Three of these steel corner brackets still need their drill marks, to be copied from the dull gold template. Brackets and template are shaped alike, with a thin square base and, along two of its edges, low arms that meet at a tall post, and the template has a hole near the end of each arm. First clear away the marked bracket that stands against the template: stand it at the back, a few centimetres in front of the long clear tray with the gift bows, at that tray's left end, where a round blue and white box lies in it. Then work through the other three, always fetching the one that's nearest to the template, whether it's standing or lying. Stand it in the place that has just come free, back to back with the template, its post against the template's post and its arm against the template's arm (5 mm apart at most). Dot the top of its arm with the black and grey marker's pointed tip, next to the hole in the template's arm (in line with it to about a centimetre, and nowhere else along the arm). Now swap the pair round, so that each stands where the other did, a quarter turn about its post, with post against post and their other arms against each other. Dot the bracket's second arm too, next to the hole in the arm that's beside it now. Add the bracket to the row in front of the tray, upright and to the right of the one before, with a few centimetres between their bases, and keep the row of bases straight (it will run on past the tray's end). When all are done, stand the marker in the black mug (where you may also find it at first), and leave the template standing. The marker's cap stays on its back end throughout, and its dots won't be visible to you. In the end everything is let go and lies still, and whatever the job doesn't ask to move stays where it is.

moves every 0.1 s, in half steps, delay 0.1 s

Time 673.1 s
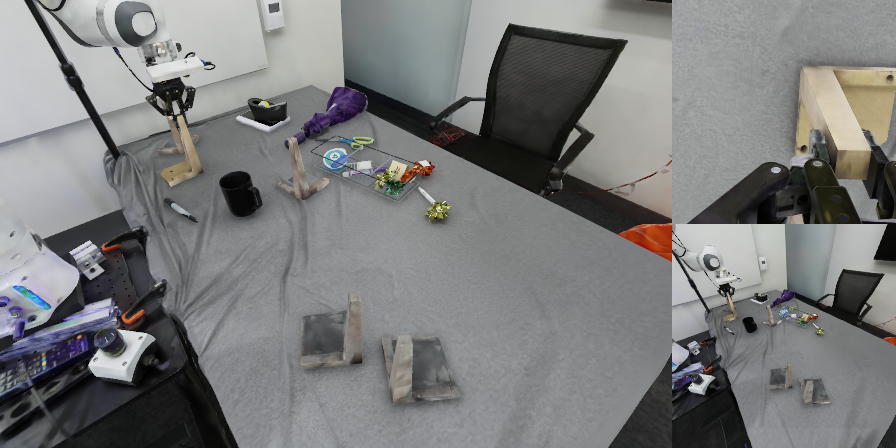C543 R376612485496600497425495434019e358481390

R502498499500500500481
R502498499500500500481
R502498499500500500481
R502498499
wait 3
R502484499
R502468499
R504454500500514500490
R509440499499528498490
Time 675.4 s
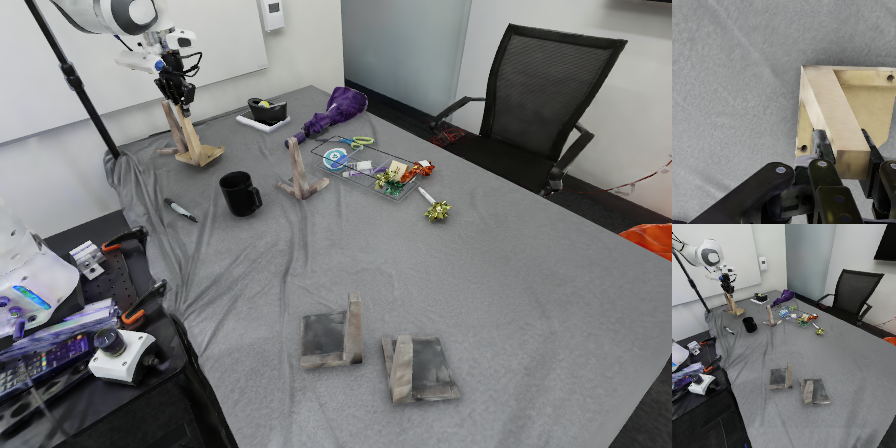C543 R382605486495600502419495558020e356479386

R501516522501554497490
R501528518501532497490
R500534516501518497490
R502534515501512497490
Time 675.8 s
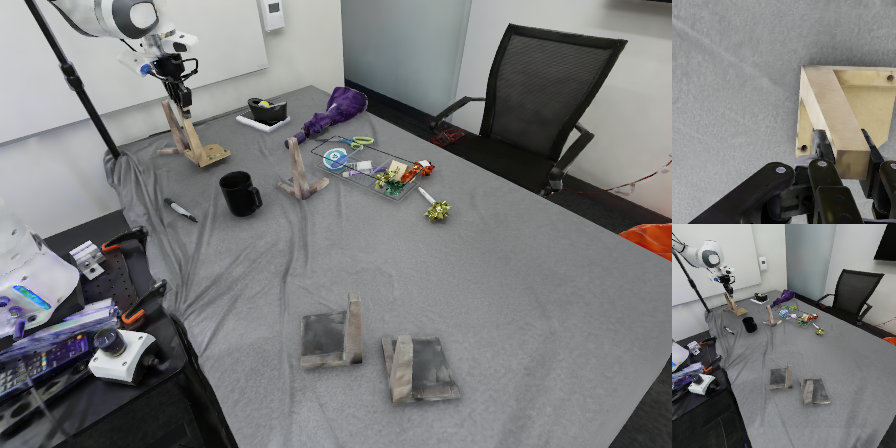C543 R382608486495600503432495573020e356479388

R503526517501508497490
R503518517501506497490
R504508519501506497490
R503500517501506497490
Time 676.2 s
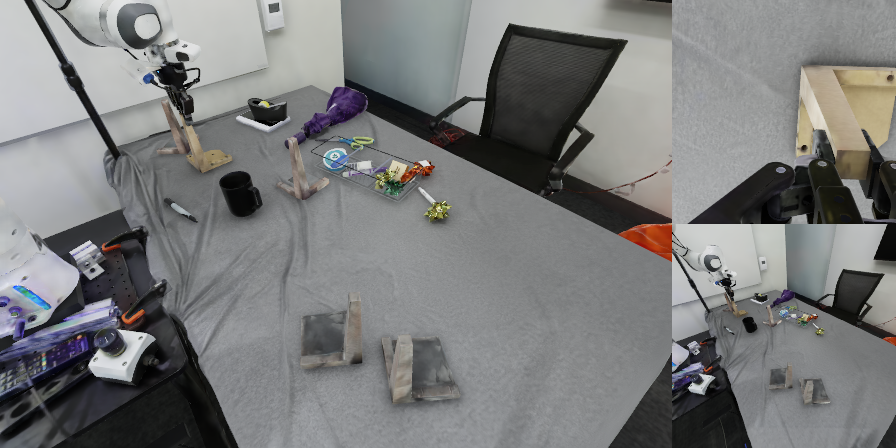C543 R382612486495600503433494574020e357481389

R503498517500506496490
R503498517500506496490
R503498517500506496490
R503498517500504496490
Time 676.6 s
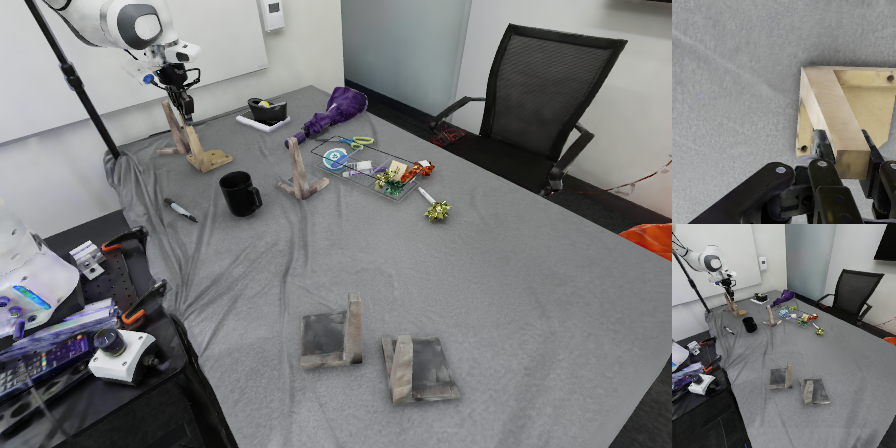C543 R382612486495600503434494575020e357481390

R503498517
R505498516
R507498512
R507500508
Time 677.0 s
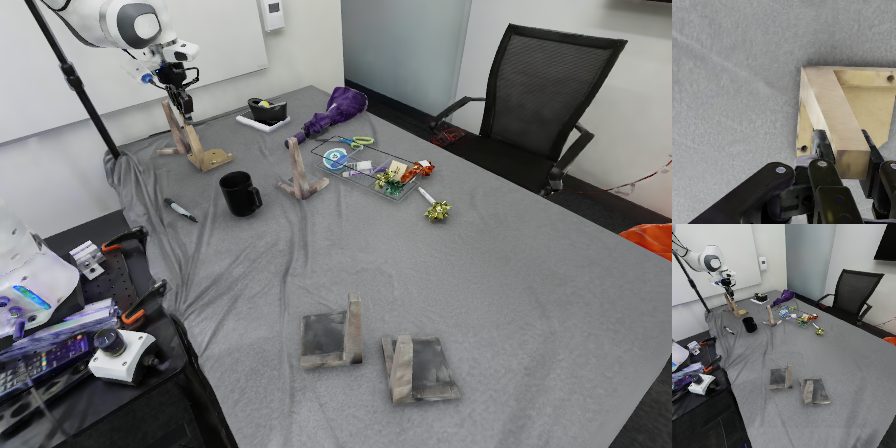C543 R382612488497600503435495575020e357481390

R504500502
hold
hold
R498498497
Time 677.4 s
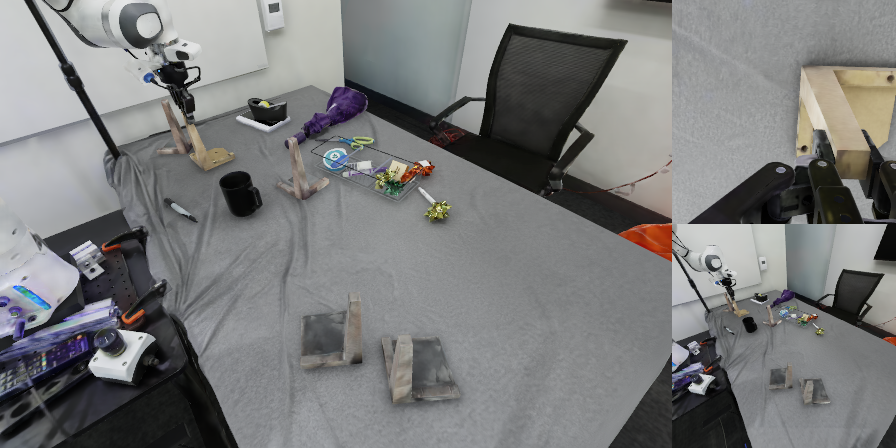C543 R382612489497600503434495575020e357481391

R498498497
R498498497500500500537
R498498497500500500537
R498498497500500500536
R497502490498500501528
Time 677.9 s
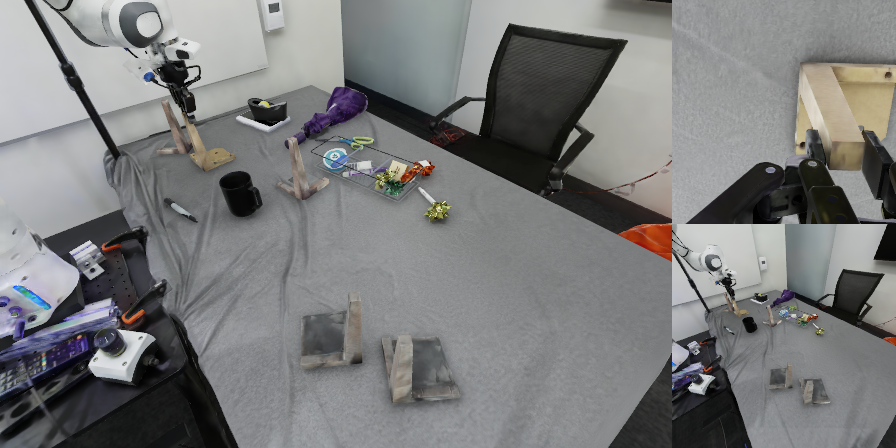C543 R383611490497600504434495575038e357481391

R495508487497500502518
R495510487497500502509
R496510489
R497508490
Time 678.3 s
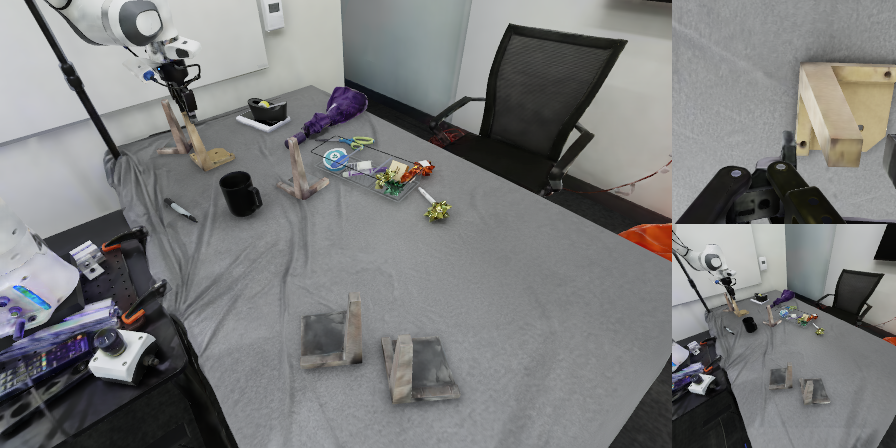C543 R383611489497600503434496575056e357481391

R496506493
R498504497
hold
hold
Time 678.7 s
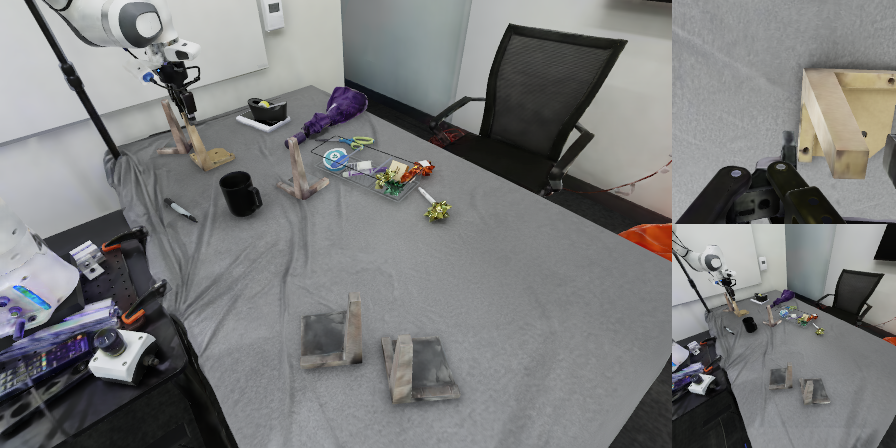C543 R382612488497600503434496575056e357481391

hold
R499484503
R499468503
R493430511503510501500
R482396517501518502500
R460398539501538502500
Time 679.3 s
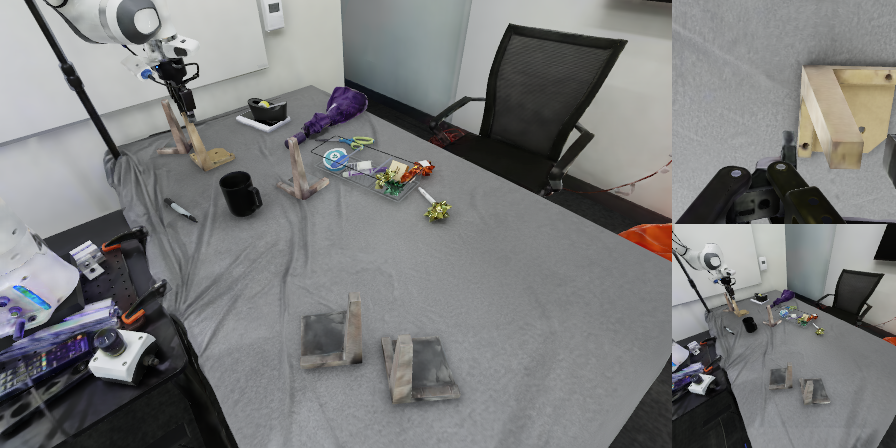C543 R382606489497600503437496577056e356480389

R440412560501556502500
R412458592499570503500
R395500618497576502500
R390532629497578502500
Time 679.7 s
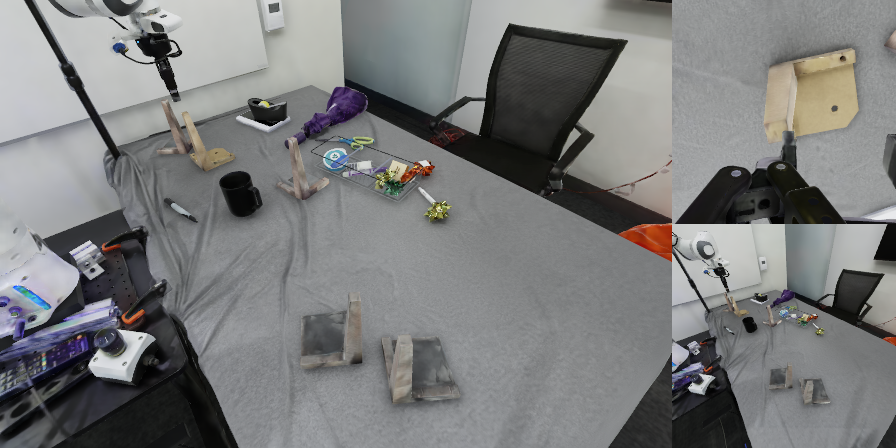C543 R371595498498600506464494593056e352480389

R392554632496578500500
R414584610496566500500
R436604588497554499500
R470598564496536498500
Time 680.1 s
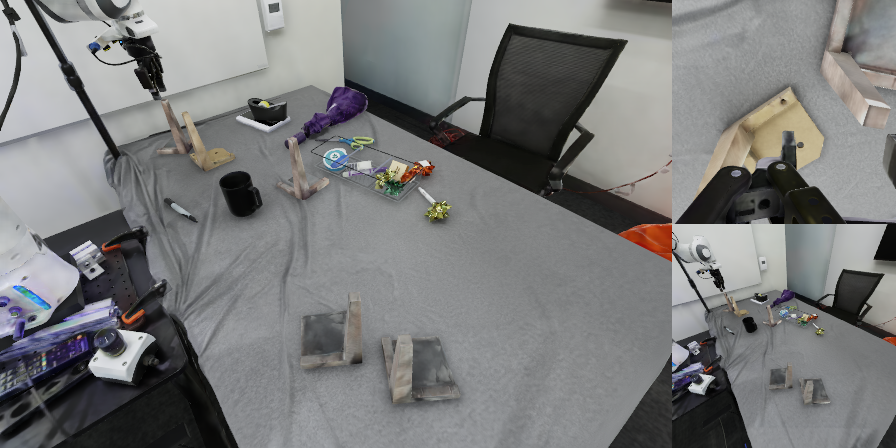C543 R353603511498600504497495600056e351486400

R495586547501522497500
R509554536501510497500
R513526530502506496500
R512508525
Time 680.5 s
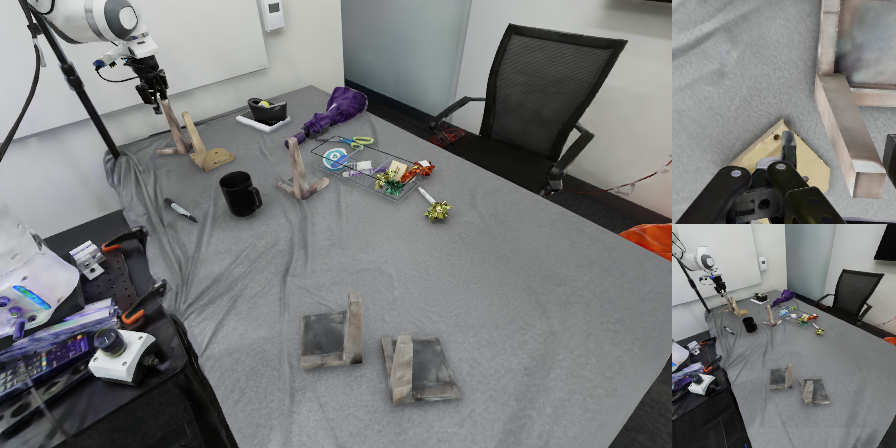C543 R352614514498600503506497600056e350491407

R509502523
R508502521
R507504519
R505506516
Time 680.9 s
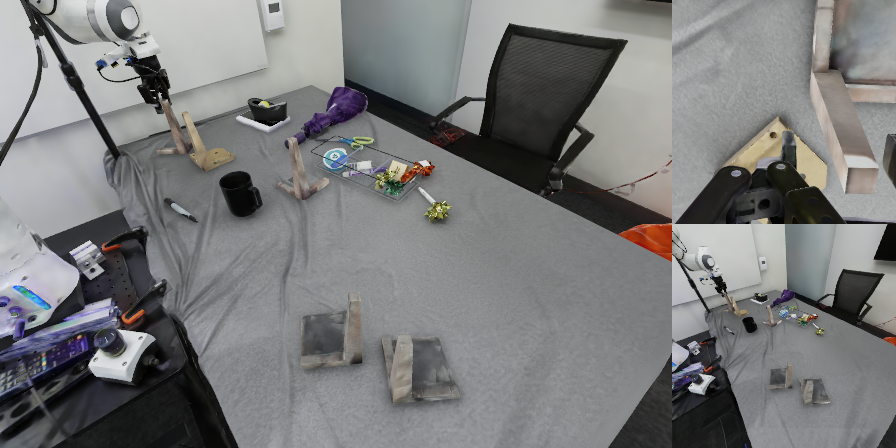C543 R352613516499600504507496600056e350492408

R503508512
R502506508
R502504503
hold
